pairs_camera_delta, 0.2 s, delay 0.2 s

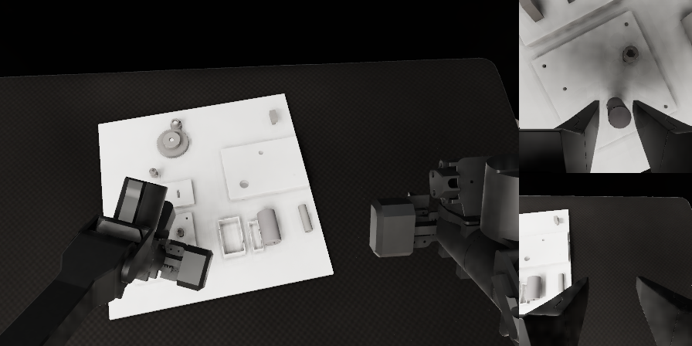R 212 32 556, -5 -33 94, 100 -6 4, 40. L -162 136 747, 6 15 99, 97 24 -10, 28. Camera 778, 1 -43 -90

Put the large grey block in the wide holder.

R: position x=-77 y=+17 z=+76 rotation rx=-15.9 ry=+0.3 rz=-3.5 grip=+10 | L: position x=-21 y=-34 z=-38 rotation rx=-0.3 ry=-1.4 rz=-2.8 grip=-1
